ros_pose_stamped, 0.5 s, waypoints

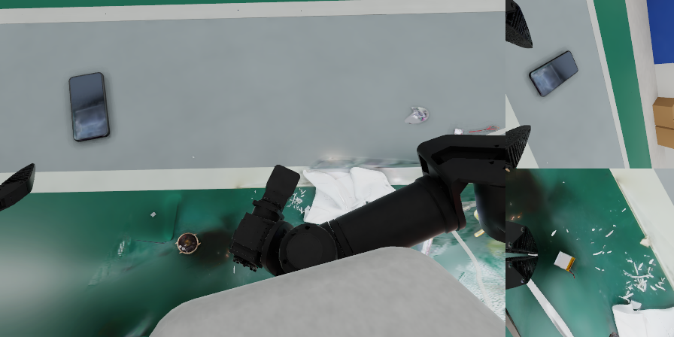R 235 22 13, 0 0 -100, -43 -90 0, 1. L 383 438 207, 76 -31 -57, -38 -93 1, 92. Camera 153 28 851, 30 0 -95, 0 -100 0
right_pose: {position: {x: 0.2346, y: 0.0216, z: 0.0125}, orientation: {x: 0.976, y: -0.219, z: 0.001, w: 0.002}}
right_gripper: {position: 0.0011}
left_pose: {position: {x: 0.3832, y: 0.4375, z: 0.2074}, orientation: {x: 0.870, y: -0.169, z: 0.454, w: 0.092}}
left_gripper: {position: 0.0924}

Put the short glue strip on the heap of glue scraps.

right_pose: {position: {x: 0.2340, y: 0.0209, z: 0.0373}, orientation: {x: 0.975, y: -0.220, z: -0.001, w: 0.004}}
right_gripper: {position: 0.0000}
